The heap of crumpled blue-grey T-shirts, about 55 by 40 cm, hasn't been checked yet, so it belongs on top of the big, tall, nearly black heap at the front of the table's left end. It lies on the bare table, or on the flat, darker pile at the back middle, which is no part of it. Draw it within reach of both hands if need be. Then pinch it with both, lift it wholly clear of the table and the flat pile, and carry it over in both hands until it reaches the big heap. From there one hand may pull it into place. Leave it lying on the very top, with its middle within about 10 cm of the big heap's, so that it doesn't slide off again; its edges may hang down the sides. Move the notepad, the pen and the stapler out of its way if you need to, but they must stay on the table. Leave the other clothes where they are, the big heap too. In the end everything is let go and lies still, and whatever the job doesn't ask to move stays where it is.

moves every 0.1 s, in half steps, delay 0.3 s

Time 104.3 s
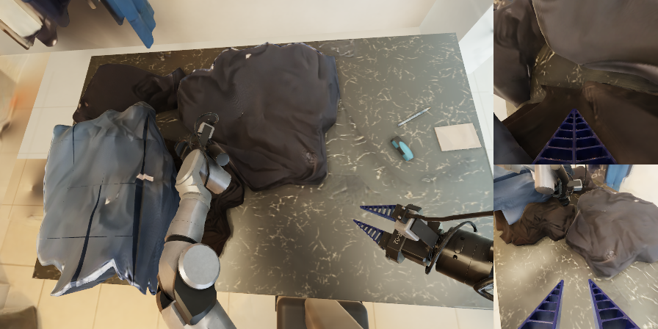C571 R544651264427552545552501585035e637571202 L420698330457570557574564477000e455619233

L510518479
L512516479
L513518477
L510518481
L502516484
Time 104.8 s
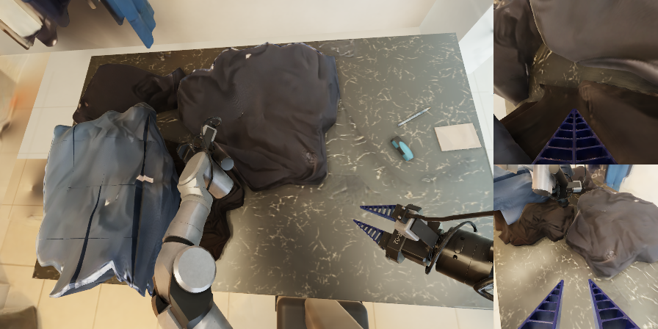C571 R544651264427552545552501585035e637571202 L422698328457570557574564477000e454617232

L496512485
L497512488
L497512488
L495512487
L497512488
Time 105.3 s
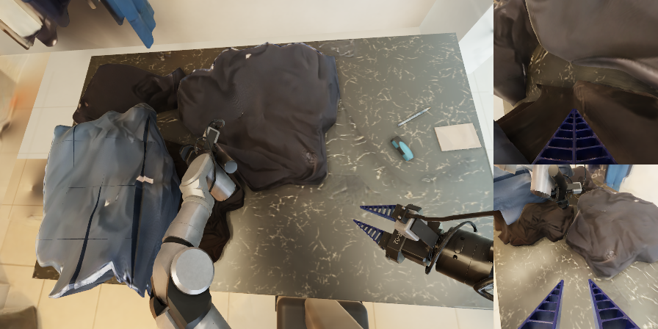C571 R544651264427552545552501585035e637571202 L424699327458571557574563476000e453616232

L497512488
L497512490
L500512484
L500510478
L503512474
L505512476
L504512478
L504514480
L504504484
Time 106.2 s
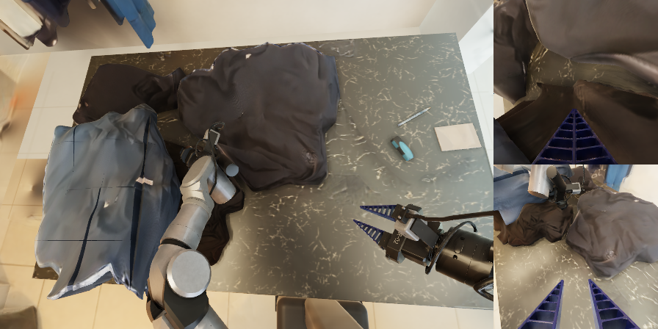C571 R544651264427552545552501585035e637571202 L425699325457570557574563477000e452615231

L503496490
L505472494
L504450500500498500500
L509424495506494497500
L514412485511490493500
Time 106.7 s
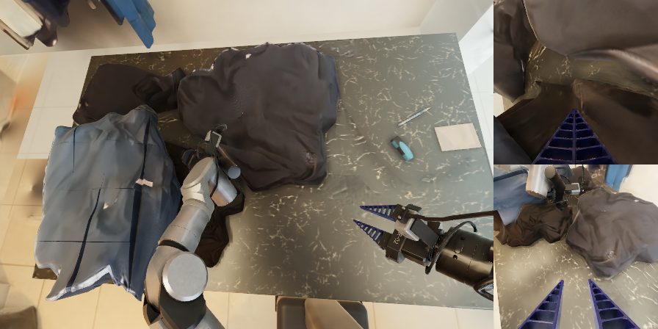C571 R544651264427552545552501585035e637571202 L426698323457572555574563476000e451613229

L514404467517486490500
L516402451522482486500
L517404442522482486500
L519404442522482486500
L507410438524480487500
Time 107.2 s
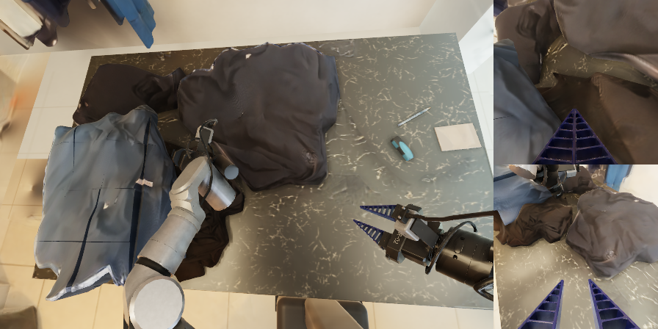C571 R544651264427552545552501585035e637571202 L426679317455569556579561489000e445603221

L495414435524480485500
L480424427524482485500
L470430426526482485500
L467446434522484486500
L472456446519486488500
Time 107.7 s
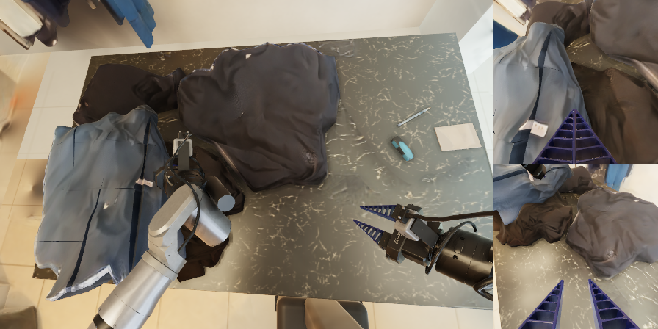C571 R544651264427552545552501585035e637571202 L425656299451563560585550517000e434597201

L471460450517488490500
L483472470511492493500
L482474468511492493500
L475468455515490492500
L466464446517486490500
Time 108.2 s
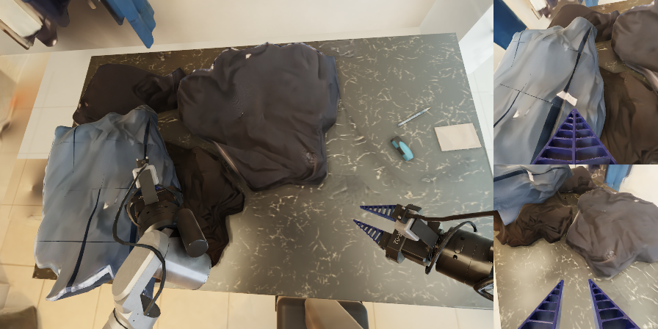C571 R544651264427552545552501585035e637571202 L416645284449558563586536536000e426602181

L483476470513492493500e492536465
L482482468513494491500e494542463
L475482453515492490500
L464478442517488488500
L482484466511494493500
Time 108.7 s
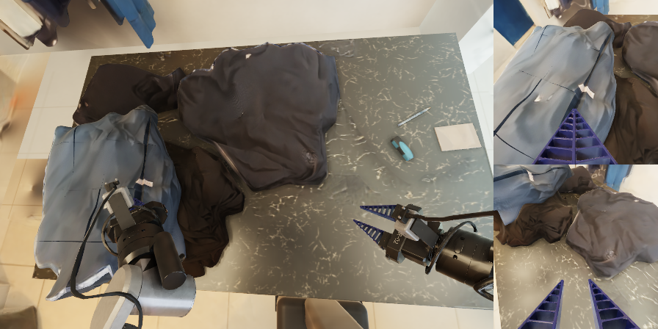C571 R544651264427552545552501585035e637571202 L410639273447555565584526547000e424609169

L478488465511492493500
L471488452515490492500
L462486441517488488500
L478488463513494493500e510544469
L476488463513494493500e511546471
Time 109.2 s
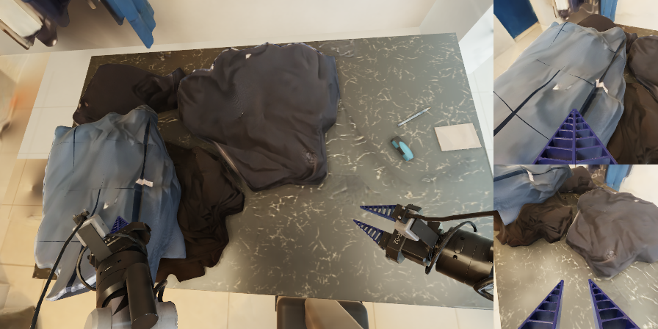C571 R544651264427552545552501585035e637571202 L402636261446552566581513557000e425618157

L471490450515492490500
L462486441517488488500
L476488463513492493500
L474490463513492493500
L467492450517490490500
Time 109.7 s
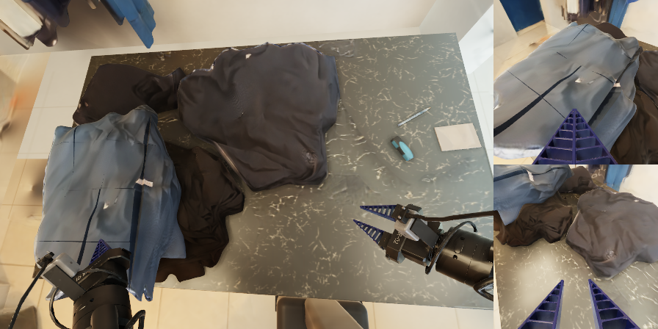C571 R544651264427552545552501585035e637571202 L394634248445548568577499564000e429630146

L459492439519488488500
L474492463511492493500
L472498465511492493500e515534494
L465504454515492490500e523548489
L454508440520490486500
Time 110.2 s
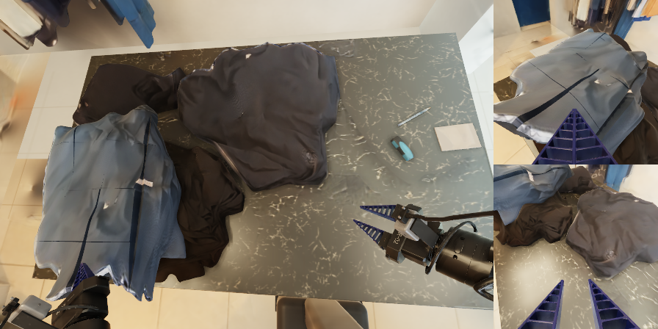C571 R544651264427552545552501585035e637571202 L387633236443545569571485569000e435639138

L472502465513494491500
L472508465513492491500
L465514456515492490500
L454520442518490486500
L470510464513492491500
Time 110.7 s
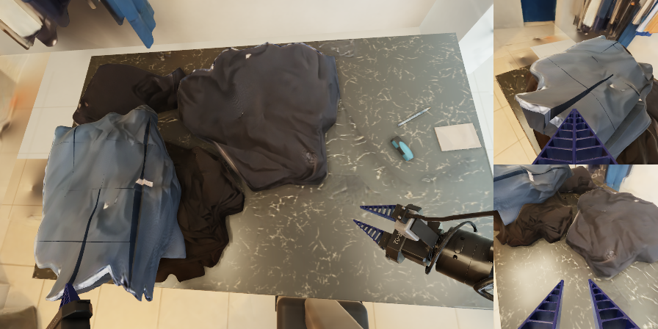C571 R544651264427552545552501585035e637571202 L379635226442542570565472571000e440647135

L470510464513492491500
L463514456517492490500
L452522442519490488500
L470512464513494491500
L472518467511492491500
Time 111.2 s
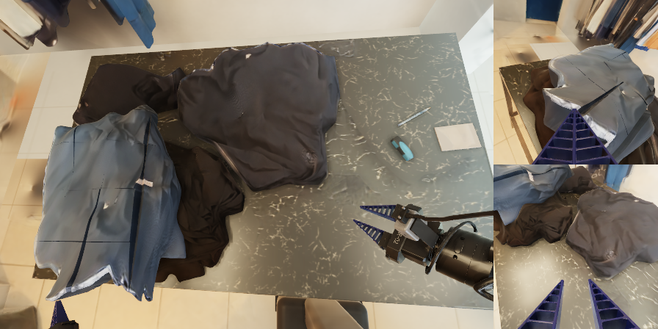C571 R544651264427552545552501585035e637571202 L370639215441539571557458571000e445653133

L464526462513492491500
L457534453517492488500e506526515
L458542465515492490500e504528521
L459552475513492491500
L464554482511494491500
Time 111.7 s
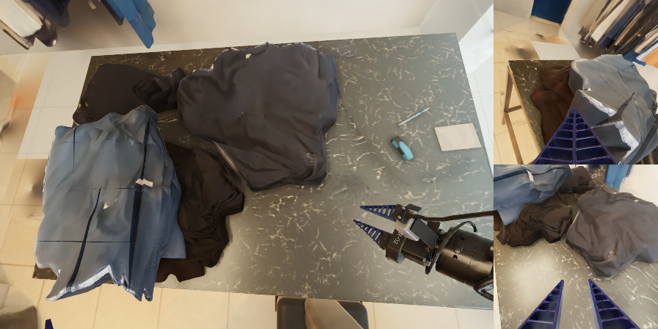C571 R544651264427552545552501585035e637571202 L361645204439535571549446568000e449658133

L467560488509496491500
L468564494509498493500
L470568499509498493500
L480546498507498495500
L480546500504498496500
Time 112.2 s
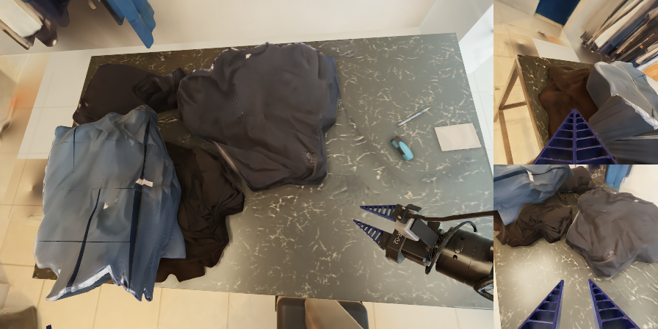C571 R544651264427552545552501585035e637571202 L352658198438533571542437565000e450664138

L474554499506496497500
L470568501509496493500
L480544502507498495500
L481544506
L477554511504498498500
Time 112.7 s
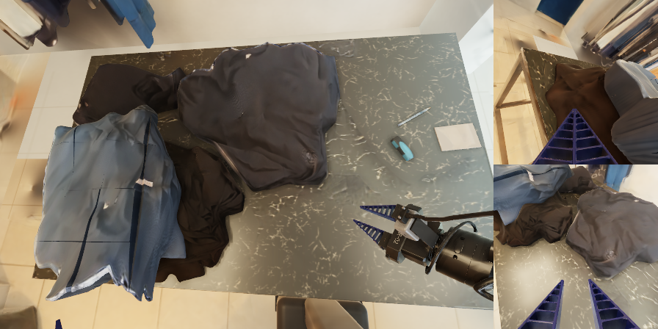C571 R544651264427552545552501585035e637571202 L345672198438531572538432563000e449667143

L474572513505498494500
L485544510
L486540515
L481552524
L481568530
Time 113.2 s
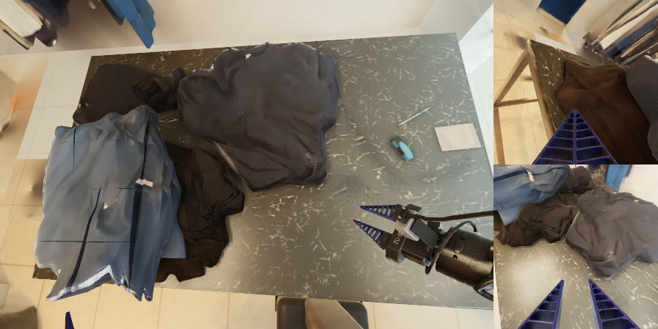C571 R544651264427552545552501585035e637571202 L340686199438531572536430562000e447669149

L481560542
L482552552
L487536545
L492522551
L491512559
